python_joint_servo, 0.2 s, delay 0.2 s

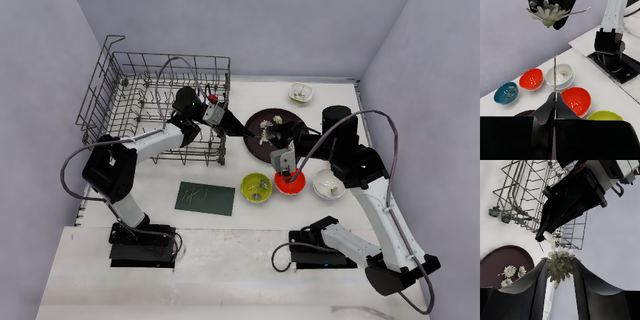R joints 27 53 73 -47 -40 -84, 198 -102 369, 29 88 -36, 49 19 85, 29. L joints -33 97 63 50 80 2, 244 -50 300, -40 -92 6, -88 36 -32, 0. Camera -199 -21 976, 47 0 -88, 4 -100 2
right.servo_j([0.480, 0.931, 1.275, -0.822, -0.702, -1.472])
right.gripper.move(0.029)
left.servo_j([-0.574, 1.687, 1.102, 0.878, 1.396, 0.042])
left.gripper.move(0.000)

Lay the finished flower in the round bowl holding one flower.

right.servo_j([0.436, 0.933, 1.235, -0.872, -0.825, -1.788])
right.gripper.move(0.023)
